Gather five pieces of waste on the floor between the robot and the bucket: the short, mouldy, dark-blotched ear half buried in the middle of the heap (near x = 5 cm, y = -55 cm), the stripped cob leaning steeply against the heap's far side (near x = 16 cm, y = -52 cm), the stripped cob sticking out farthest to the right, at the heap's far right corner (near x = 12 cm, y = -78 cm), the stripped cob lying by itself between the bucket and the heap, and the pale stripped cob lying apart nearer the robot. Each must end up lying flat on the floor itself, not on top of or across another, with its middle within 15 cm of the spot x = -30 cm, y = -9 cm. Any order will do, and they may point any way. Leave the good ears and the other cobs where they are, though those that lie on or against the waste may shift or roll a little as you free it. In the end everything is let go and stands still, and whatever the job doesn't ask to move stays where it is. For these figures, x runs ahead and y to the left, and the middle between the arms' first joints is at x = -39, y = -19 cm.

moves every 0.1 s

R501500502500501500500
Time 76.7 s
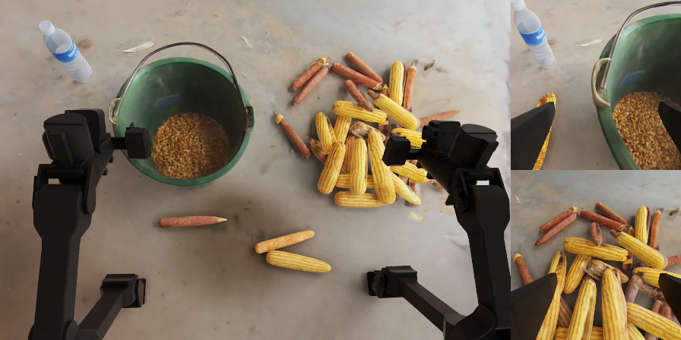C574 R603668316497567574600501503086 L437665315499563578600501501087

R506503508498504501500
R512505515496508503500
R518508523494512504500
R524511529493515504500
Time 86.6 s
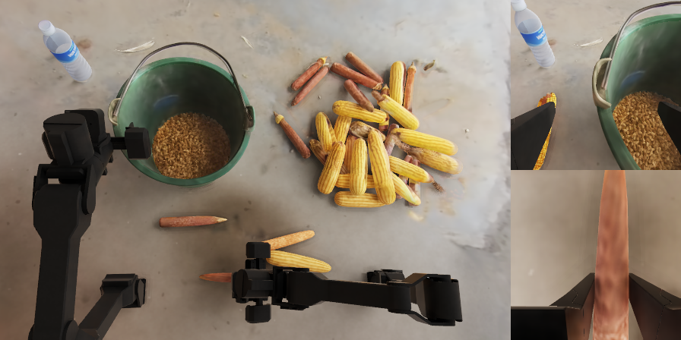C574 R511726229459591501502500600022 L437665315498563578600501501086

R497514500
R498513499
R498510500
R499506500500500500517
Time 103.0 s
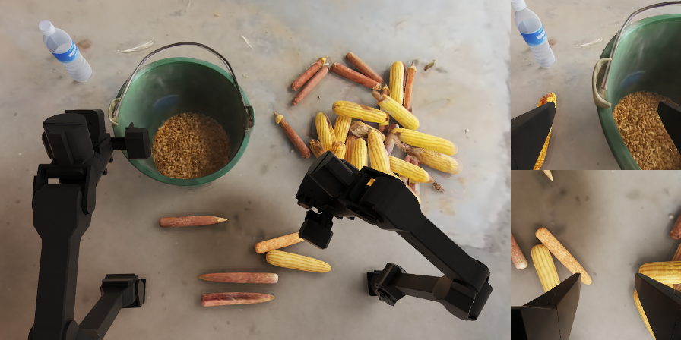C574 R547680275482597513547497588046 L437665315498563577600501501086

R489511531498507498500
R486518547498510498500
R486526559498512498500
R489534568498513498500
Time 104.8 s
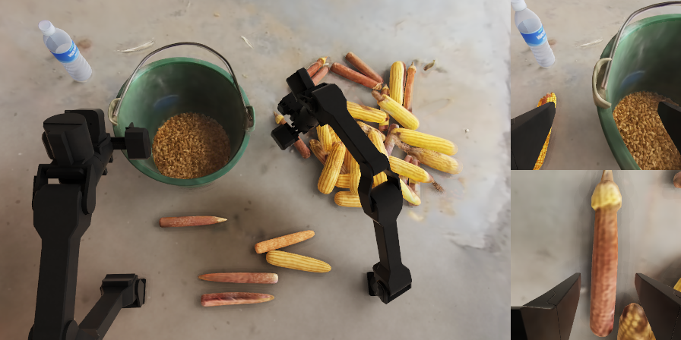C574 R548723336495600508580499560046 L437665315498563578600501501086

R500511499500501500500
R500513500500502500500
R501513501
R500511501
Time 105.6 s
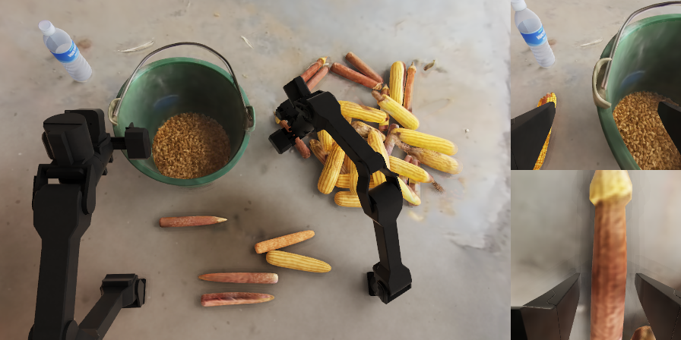C574 R547732335495600508581499558039 L437665315498563578600501501086

R500502500499501500460
R500499501500500500468
R500499501500500500477
R501499501500500500477
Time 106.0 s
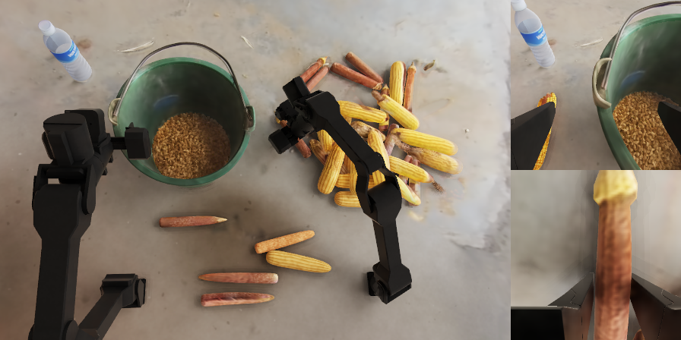C574 R547732335495600507582499558024 L437665315498563578600501501086

R501500500500500500477
R502490497
R503480493
R504473487
R504470483501499501490
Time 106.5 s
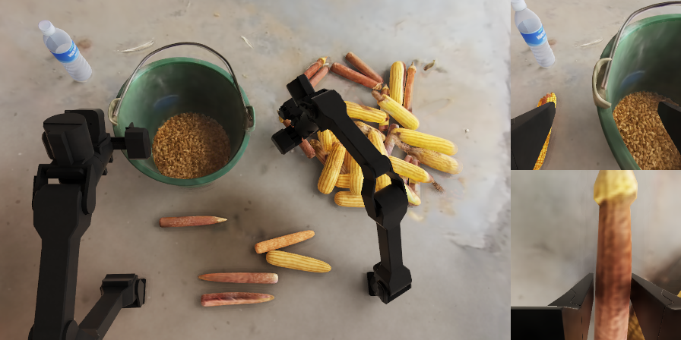C574 R549724332495600508581499558024 L437665315498563578600501501086

R500469472501494501490
R497468464502491501490
R495470458502489502490
R495470457502489502490
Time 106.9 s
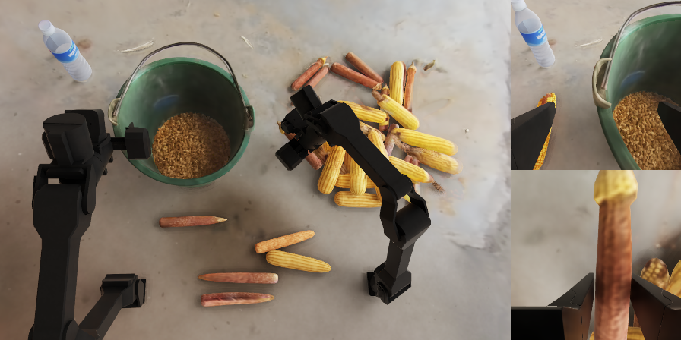C574 R548711318492599510574499567024 L437665315498563578600501501086

R495470455502488502490
R495470456503488502490
R494471456503489502490
R495471456502489502490
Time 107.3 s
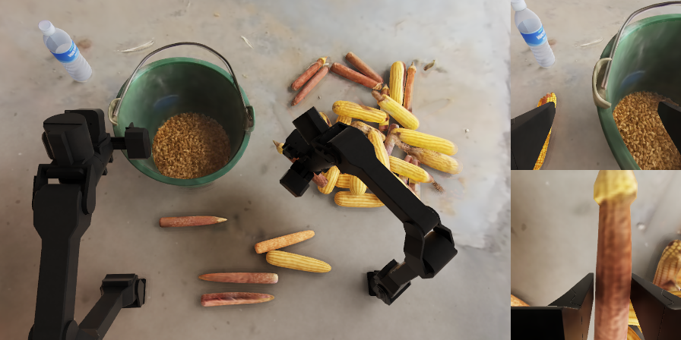C574 R545699300488598512562498578024 L437665315498563578600501501086

R495471455502489501490
R495470456502489501490
R495474462502490502490
R496478469502492502490
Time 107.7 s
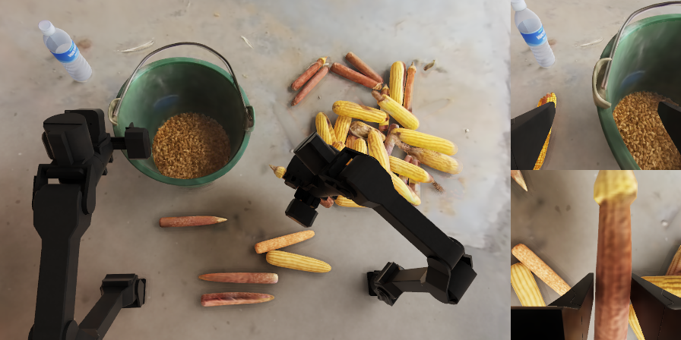C574 R543688284484598513550497586024 L437665315498563578600501501086

R499489483501496501490
R499496495
hold
hold
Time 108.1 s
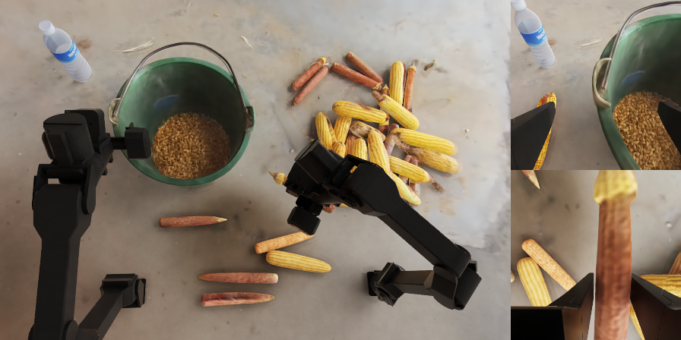C574 R543686281483598513548497588024 L437665315498563578600501501086

hold
R492503498499498499490
R470514492498492498490
R444528481498485497490
R423543466498479496490
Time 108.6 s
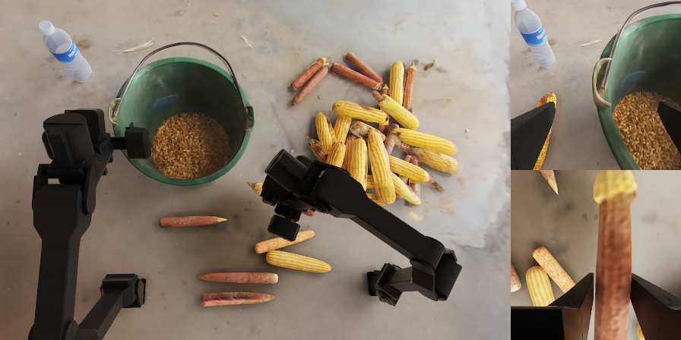C574 R528694276485598509535497594024 L437665315498563578600501501086

R415554449498476496490
R420560435498475495490
R433559429498477495490
R452551436499481496490
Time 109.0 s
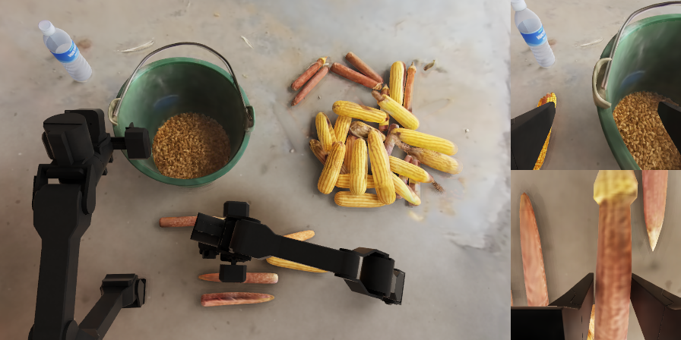C574 R500718250490600501502499600024 L437665315498563578600501501086

R473533458500489498490
R489513483500496500490
R498502498
hold
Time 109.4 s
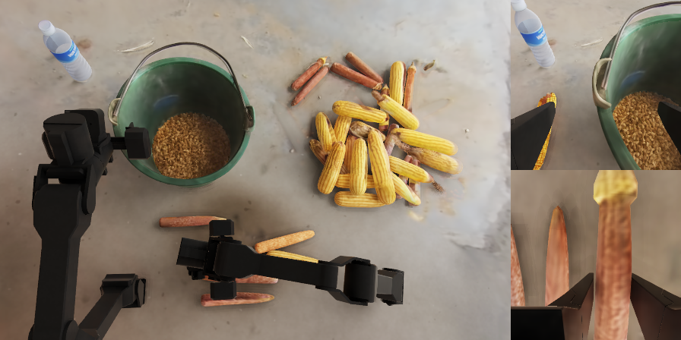C574 R496724243491600501496499600024 L437665315498563578600501501086

hold
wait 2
R499505500
R499511500
R500515500
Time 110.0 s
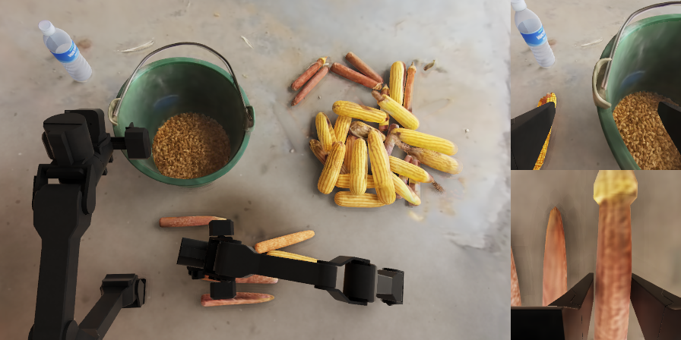C574 R495726243491600501496499600024 L437665315498563578600501501086

R499515500
R500512500
R499509500
R500506500500500499515
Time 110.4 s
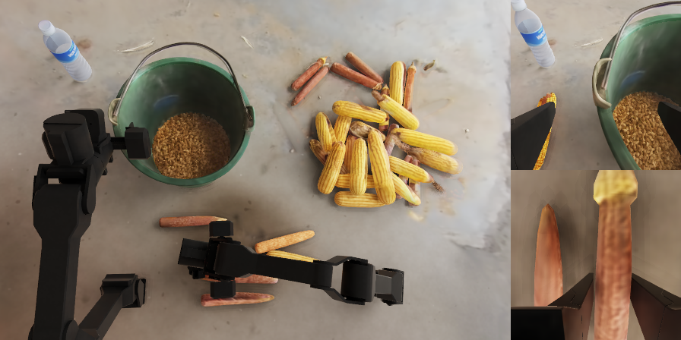C574 R495731243491600501495499600024 L437665315498563578600501501086

R499502500500500500515
R500499500500500500515
hold
hold
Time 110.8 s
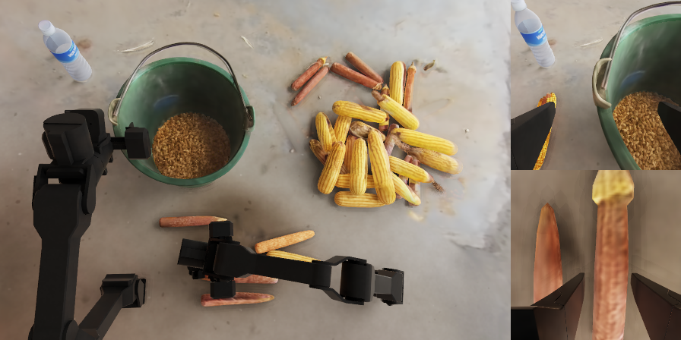C574 R495731242491600501495499600039 L437665315498563578600501501086

hold
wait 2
R502490500
R503481500
R511471503500498504500
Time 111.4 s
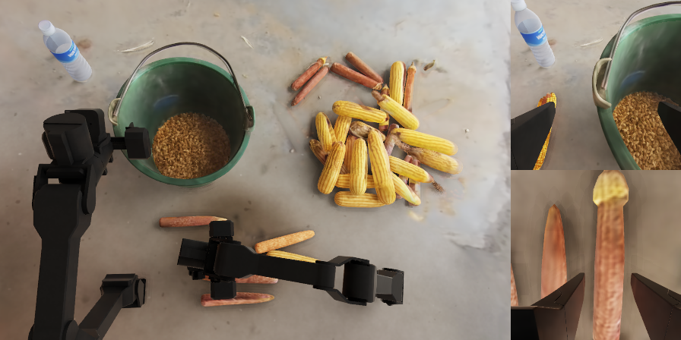C574 R496726243491600501495499600039 L437665315498563578600501501086

R518468503501496508500
R528469507501495512507
R535471508501493514507
R533476508502493513508
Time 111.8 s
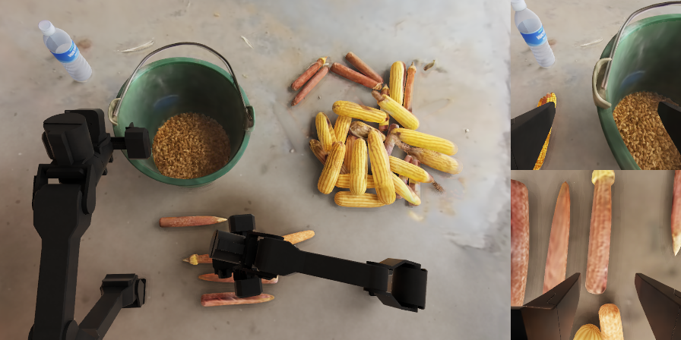C574 R508713245474597501488496599046 L437665315498563578600501501086

R528480506502495511500
R515490502500497506500
R505497501
hold
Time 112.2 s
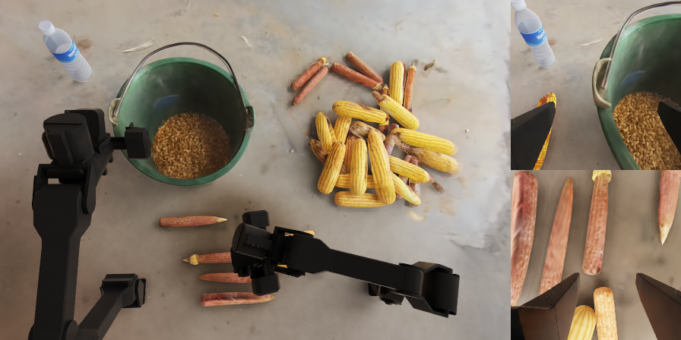C574 R513709247467594500486495599047 L437665315498563578600501501086

hold
hold
R505503503
R517508511500498499500
R534514520499496499500
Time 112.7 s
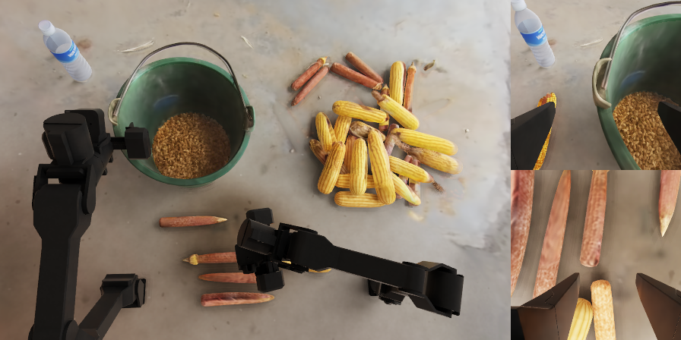C574 R518711249468595499484495599047 L437665315498563578600501501086

R547519524498494499500
R555522522498494500500
R557524516498494501500
R552522509498495502500
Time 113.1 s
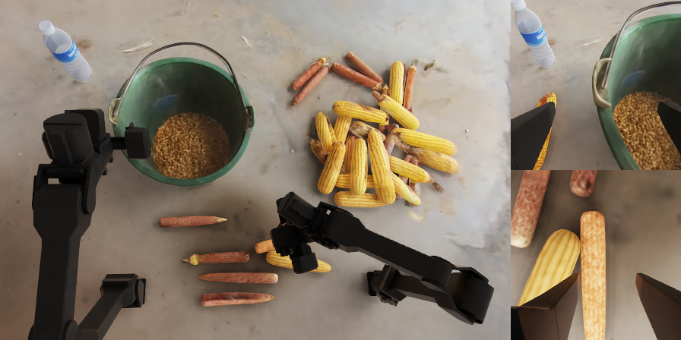C574 R540719257467594493476499597047 L437665315498563578600501501086

R541518503498496502500
R525512500499497501500
R510505500
R502500500
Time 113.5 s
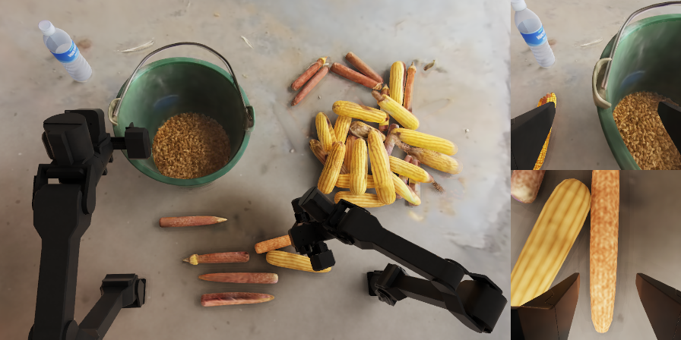C574 R549723257466594491472500596047 L437665315498563578600501501086

hold
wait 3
R499505500
R497510500
R496513500
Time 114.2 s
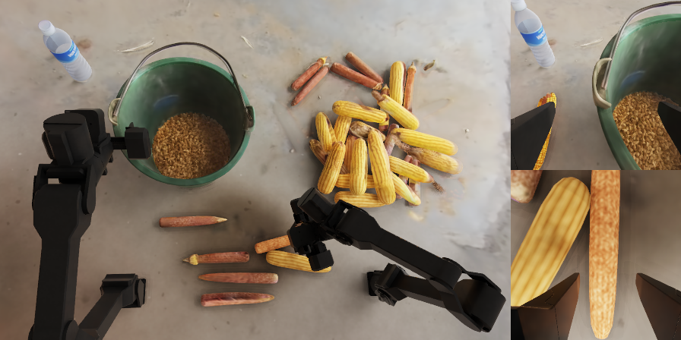C574 R548725257465593491472499596047 L437665315498563578600501501086

R497513499500501499500
R498513499
R498513500
R498510500
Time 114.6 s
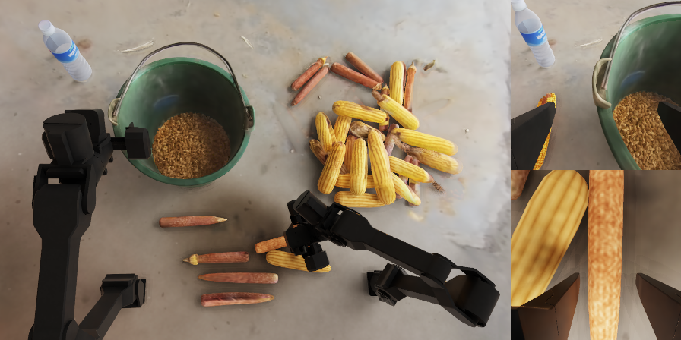C574 R547730257466594491473500596047 L437665315498563578600501501086

R499508500
R500504500500500500460
R501503500500500500460
R500500500500500500467
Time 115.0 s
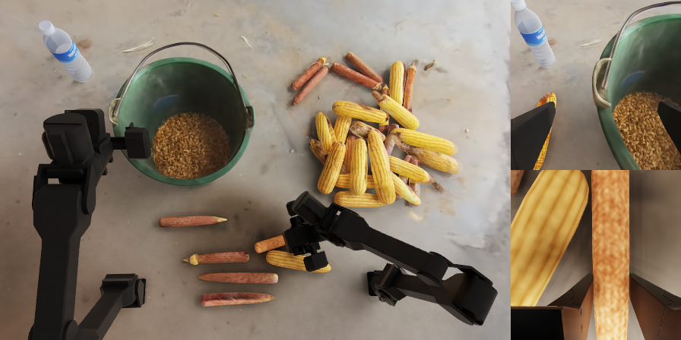C574 R547732256466594491473500596024 L437665315498563578600501501086

R501501500500500499477
R500501500500500500477
R501501500500500500477
R501492503
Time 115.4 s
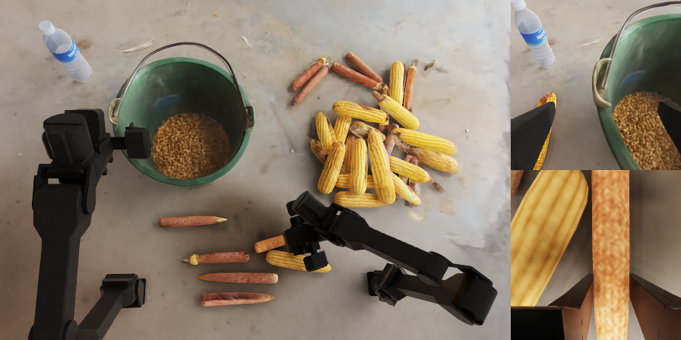C574 R547731257466594491473500596024 L437665315498563578600501501086

R502484505
R500476506
R498472506500500499490
R489470502499501495490
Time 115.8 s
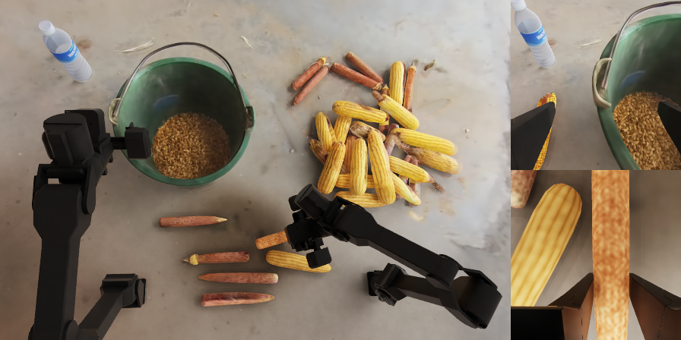C574 R546722259468594491473500596024 L437665315498563578600501501086

R481470497497502490490
R478475494497503490490
R479480494498503492490
R489490496499501495490
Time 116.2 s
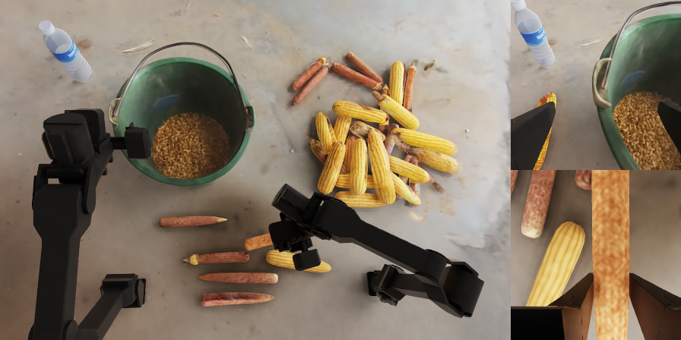C574 R539713257478597489477506597024 L437665315498563578600501501086

R497496499
hold
hold
hold
R493501502500501501490
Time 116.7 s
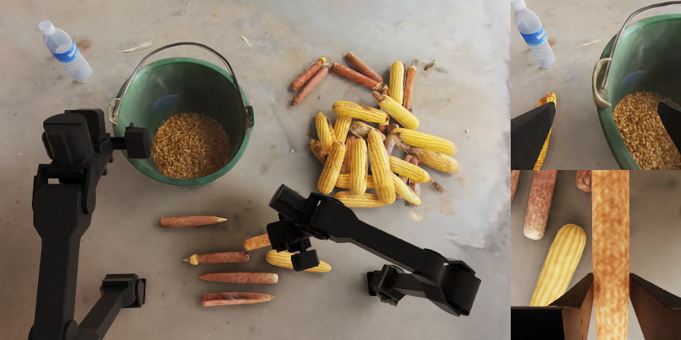C574 R538713257480597488477507597024 L437665315498563578600501501086

R474502505501503502490
R449503507503505504490
R430506506503508505490
R419511502503509506490
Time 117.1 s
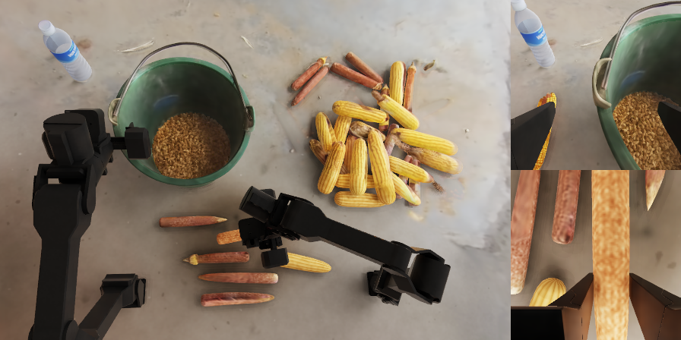C574 R516715259475597494485503599024 L437665315498563578600501501086

R416515497502509508490
R423518491501508508490
R438516487500506507490
R461511490500504504490
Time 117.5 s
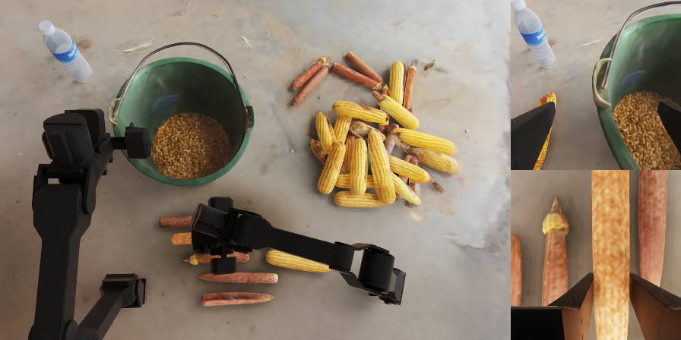C574 R490722256467594498494500600024 L437665315498563578600501501086

R484504495
R497501500
hold
hold
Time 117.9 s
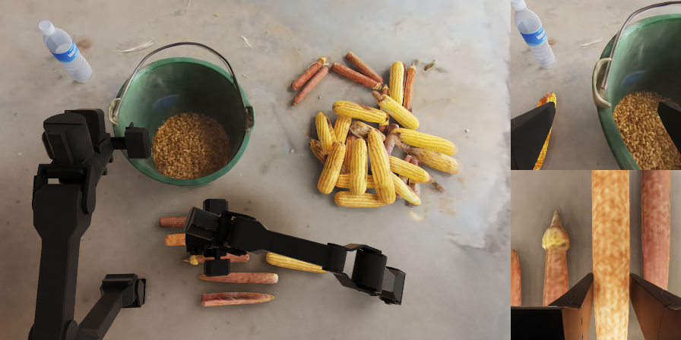C574 R486724255465594499496500600024 L437665315498563578600501501086

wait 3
R498506499
R497511500
R497514500
R498515500
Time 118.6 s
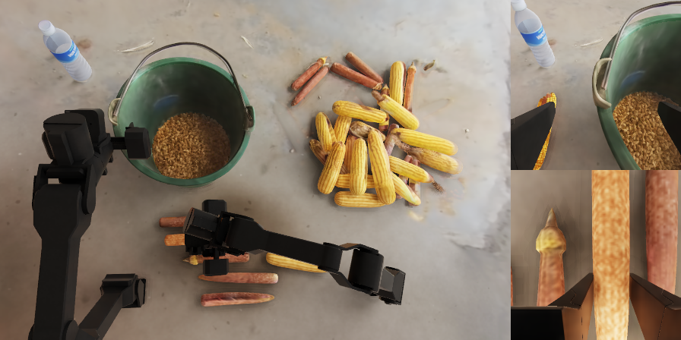C574 R485728255465594499496500600024 L437665315498563578600501501086

R498513500
R499510499
R500506500500500500515
R500502500500500500515
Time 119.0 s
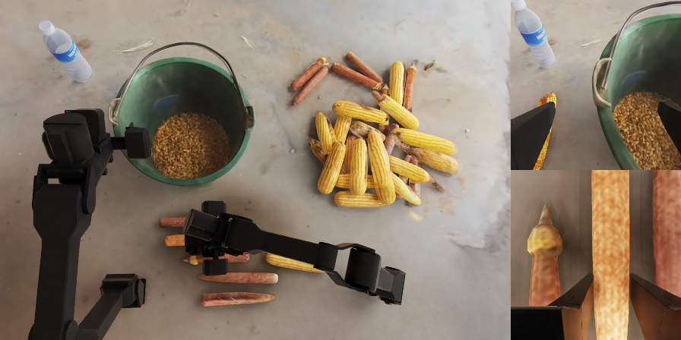C574 R485731255465594499496500600024 L437665315498563578600501501086

R500500500500500500515
hold
hold
hold
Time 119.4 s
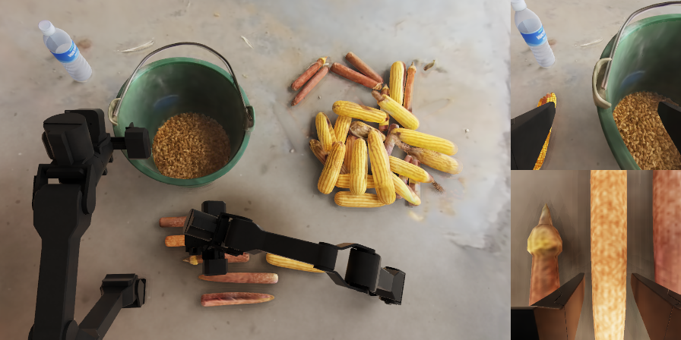C574 R485731255465594499496500600039 L437665315498563578600501501086

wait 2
R504488500
R508476500
R521465504
R532462507501501500500
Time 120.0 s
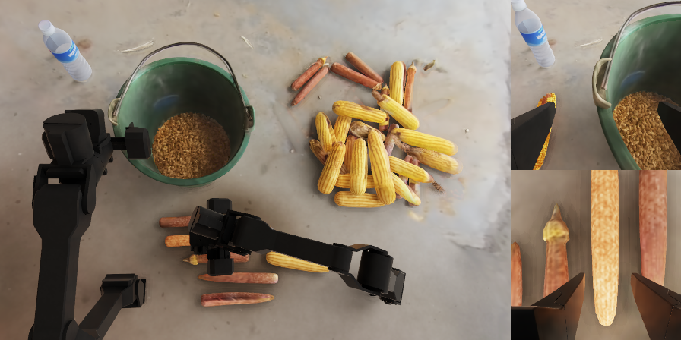C574 R490721256465594499496499600039 L437665315498563578600501501086

R543464510501502499500
R547466510
R549467511501502499500
R549467510
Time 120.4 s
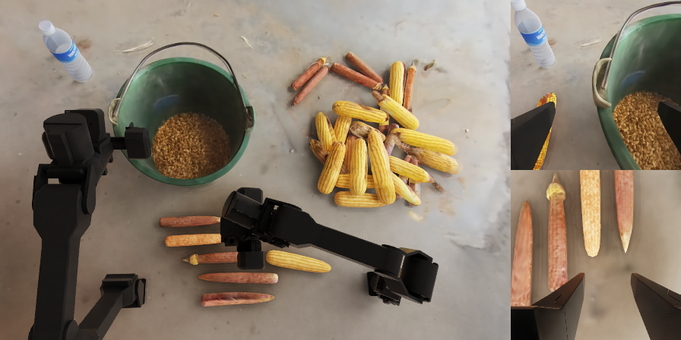C574 R509706261466594501499498600039 L437665315498563578600501501086

R550467511501502500506
R550467511501502500506
R550467511501503499506
R550466511
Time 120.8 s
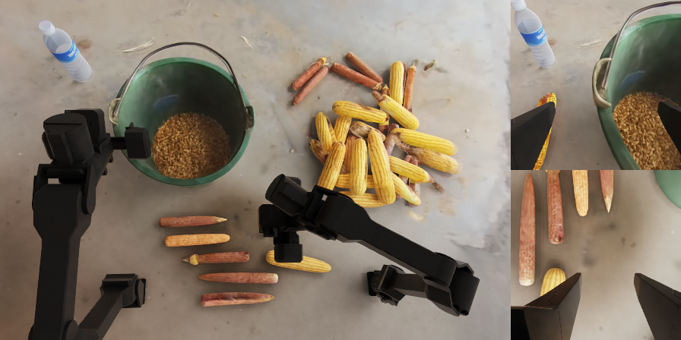C574 R528693265467594503502497600044 L437665315498563578600501501086

R542470510501502499500
R536474508
R519486504
R507495501
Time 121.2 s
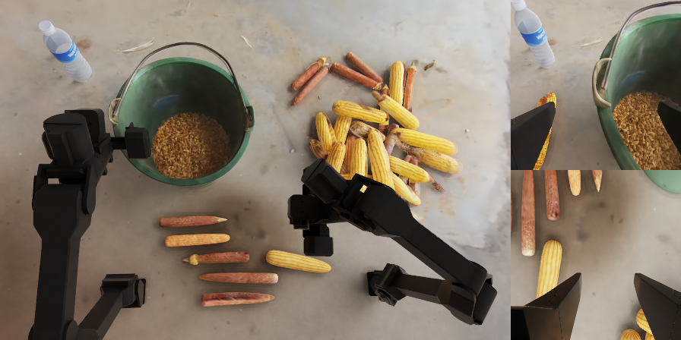C574 R540684268467594504504497600044 L437665315498563578600501501086

hold
hold
hold
R500501504
R503503516501501499500
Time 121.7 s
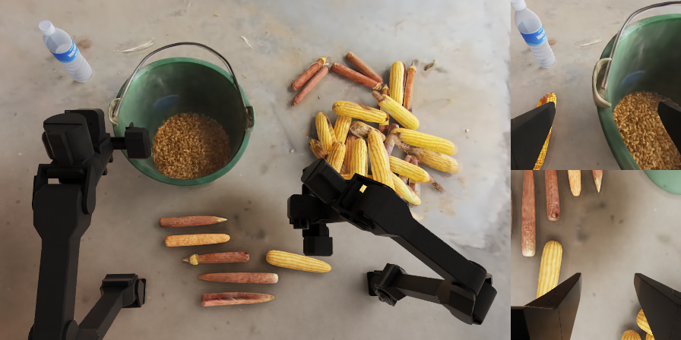C574 R540684268467594504504497600044 L437665315498563578600501501086

R508504533502501498500
R514506549502501496500
R524508562502502495500
R534512571501502495500
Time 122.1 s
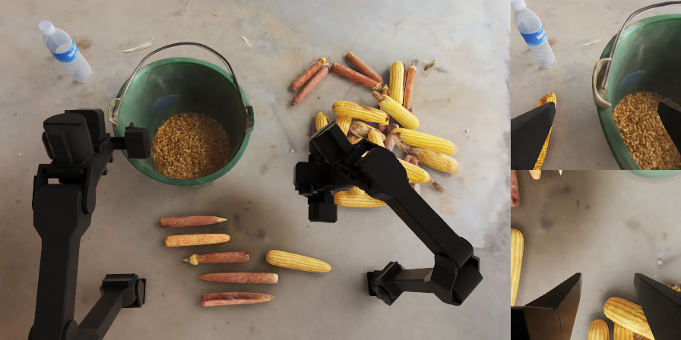C574 R546687286471596507506495600044 L437665315498563578600501501086

R547516576500501495500
R560519576499501495500
R571522571499502496500
R580525563499502497500
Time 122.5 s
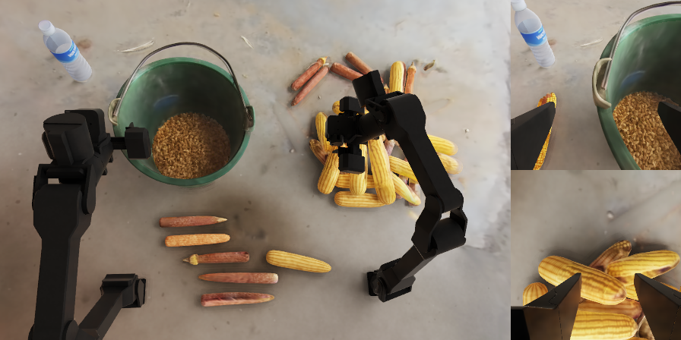C574 R573696319478597506508496600044 L437665315498563578600501501086

R585526553499502498500
R585527541498501499500
R580525529
R569522518499500500500
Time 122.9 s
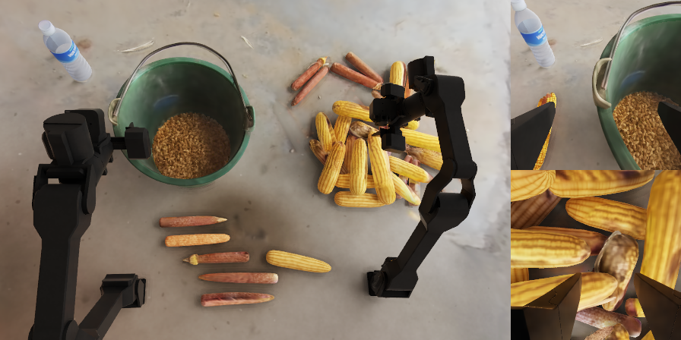C574 R606707334478598504510498599044 L437665315498563578600501501086

R552516511
R531510505499501500500
R511504502
hold
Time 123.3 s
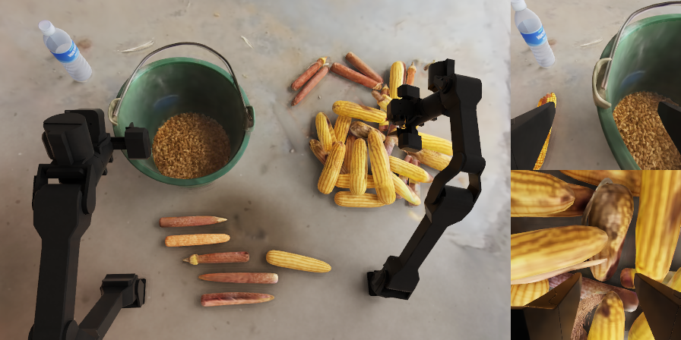C574 R617711336478597503511499599044 L437665315498563578600501501086

hold
hold
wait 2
R501505501501501501500
R500511501502501501500
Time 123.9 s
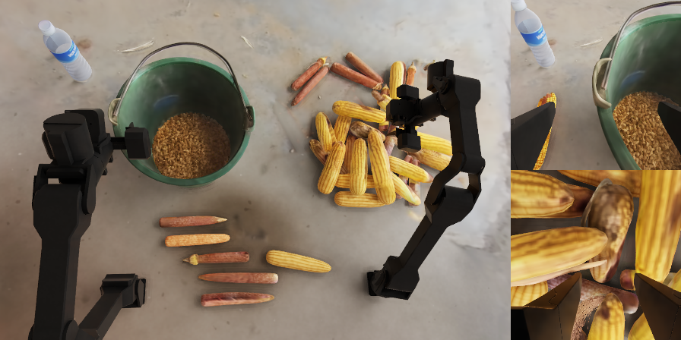C574 R617712336477597504511499599044 L437665315498563578600501501086

R501514501502502502500
R499514501502502502500
R499513502502502502500
R500513501
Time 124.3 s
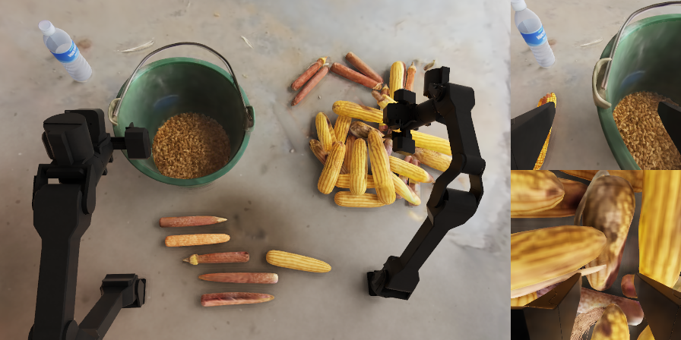C574 R616717337475597507514496599044 L437665315498563578600501501086

R500513501501501501500
R500513500
R500513501
R500514500
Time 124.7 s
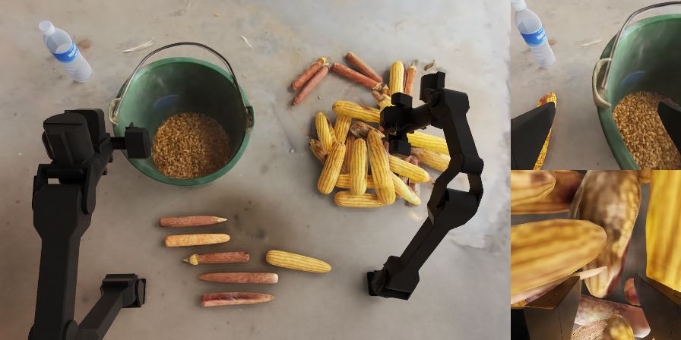C574 R617723337475596508515495599044 L437665315498563578600501501086

R500514499
R500514499
R499512499
R499509500
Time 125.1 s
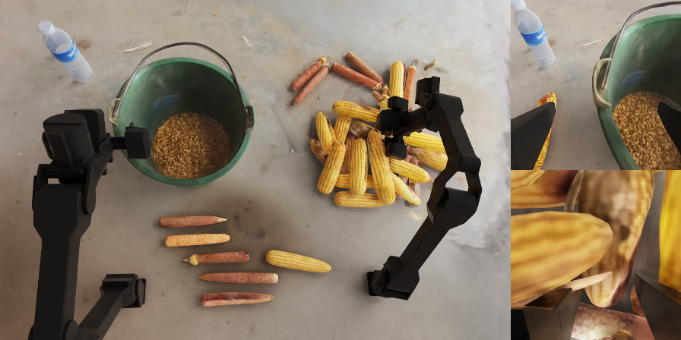C574 R616728337475596508515495599044 L437665315498563578600501501086

R500505500501500501460
R500501501501500501460
R500501500500500500463
R500500501500500500463
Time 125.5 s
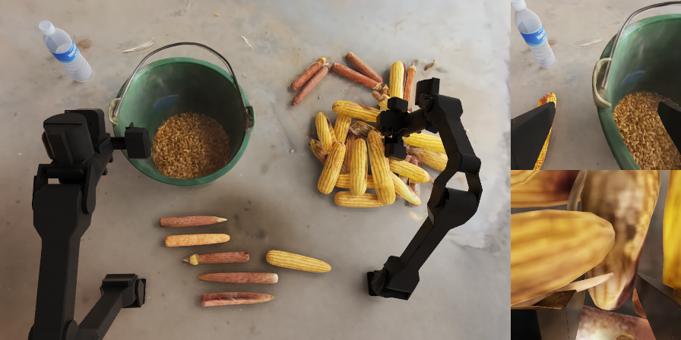C574 R616729336474596509515495599037 L437665315498563578600501501086

R500500500500500500463
R500492498
R498485495
R499478497
